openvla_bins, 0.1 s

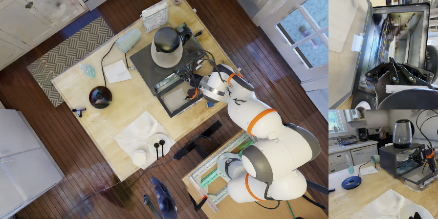R 68 -220 1019, -80 -46 39, -32 -23 -92, 3. Camera 1126, 1 -4 -100

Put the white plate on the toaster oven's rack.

129 129 129 128 128 128 59
